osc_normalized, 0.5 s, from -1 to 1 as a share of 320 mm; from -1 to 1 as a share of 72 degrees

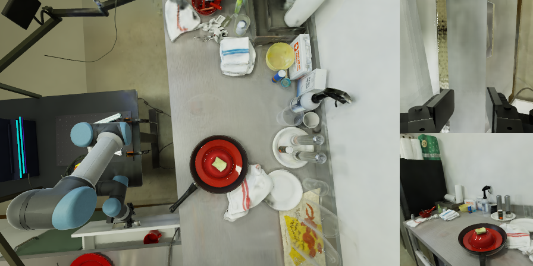R 122 -491 -74, 1 -51 -86, -1 86 -51, 30. Camera 555 -81 1046, 0 6 -100, 100 -7 0

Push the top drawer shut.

[0.002, -0.086, -0.004, -0.046, 0.000, 0.000, 0.29]
